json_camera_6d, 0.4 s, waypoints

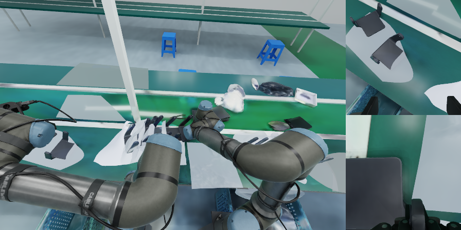R 154 151 1062, -10 68 73, 16 73 -66, 12. L -581 88 642, -27 27 92, 86 -35 36, 87. Camera 982, 3 -67 -74
{"right": {"position": [0.154, 0.151, 1.062], "rotation": [0.982, -0.056, 0.183, 0.165, 0.734, -0.659], "gripper": 0.012}, "left": {"position": [-0.581, 0.088, 0.642], "rotation": [-0.422, -0.896, 0.140, 0.864, -0.350, 0.362], "gripper": 0.087}}

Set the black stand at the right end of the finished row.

{"right": {"position": [0.154, 0.153, 1.065], "rotation": [0.982, -0.057, 0.182, 0.165, 0.733, -0.660], "gripper": 0.000}, "left": {"position": [-0.581, 0.088, 0.642], "rotation": [-0.422, -0.896, 0.139, 0.864, -0.351, 0.361], "gripper": 0.087}}
